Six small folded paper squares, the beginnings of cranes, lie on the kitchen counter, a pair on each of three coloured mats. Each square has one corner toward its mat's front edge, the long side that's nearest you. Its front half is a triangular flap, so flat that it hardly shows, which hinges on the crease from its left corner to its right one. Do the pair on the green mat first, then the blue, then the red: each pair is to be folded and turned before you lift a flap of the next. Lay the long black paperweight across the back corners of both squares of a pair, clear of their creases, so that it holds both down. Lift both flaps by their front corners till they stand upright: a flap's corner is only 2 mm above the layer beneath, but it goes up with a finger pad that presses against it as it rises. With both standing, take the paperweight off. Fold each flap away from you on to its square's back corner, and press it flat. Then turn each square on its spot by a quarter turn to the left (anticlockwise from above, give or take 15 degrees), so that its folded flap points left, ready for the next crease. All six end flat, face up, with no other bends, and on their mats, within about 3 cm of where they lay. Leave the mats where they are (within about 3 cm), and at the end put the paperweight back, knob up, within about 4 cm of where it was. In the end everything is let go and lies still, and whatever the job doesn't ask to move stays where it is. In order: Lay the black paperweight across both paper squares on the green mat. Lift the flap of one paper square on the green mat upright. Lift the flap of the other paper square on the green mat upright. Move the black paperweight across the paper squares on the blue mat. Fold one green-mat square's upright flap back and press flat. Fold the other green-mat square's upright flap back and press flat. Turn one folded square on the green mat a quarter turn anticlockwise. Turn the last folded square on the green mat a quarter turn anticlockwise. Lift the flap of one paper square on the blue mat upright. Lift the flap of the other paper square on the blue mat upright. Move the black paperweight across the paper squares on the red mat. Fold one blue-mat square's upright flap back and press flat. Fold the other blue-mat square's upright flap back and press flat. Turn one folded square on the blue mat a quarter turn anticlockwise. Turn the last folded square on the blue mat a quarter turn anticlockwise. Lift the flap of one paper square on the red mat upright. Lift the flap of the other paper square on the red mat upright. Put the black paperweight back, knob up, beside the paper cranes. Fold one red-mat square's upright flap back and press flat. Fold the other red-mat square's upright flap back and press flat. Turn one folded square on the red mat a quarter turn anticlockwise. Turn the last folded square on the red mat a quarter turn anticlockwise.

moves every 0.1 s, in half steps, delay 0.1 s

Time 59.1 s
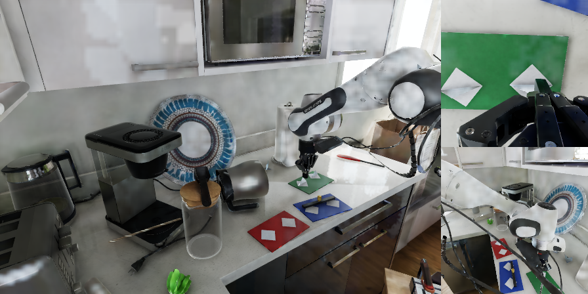C522 R587633480500600499421500439000e612524372

R477530548
R480534547
R480534545
R483532541
R486530538
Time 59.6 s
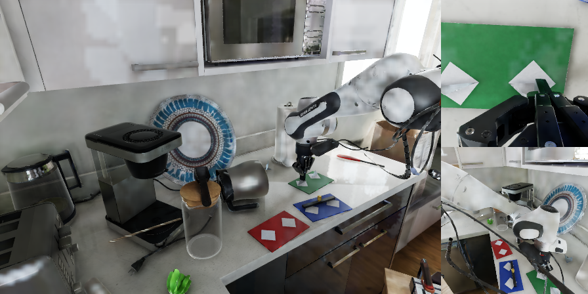C522 R585637482501600498421500438000e610527375

R488528534
R491526531503504503500
R492522527503504503500
R495520523503502503500
R493516521
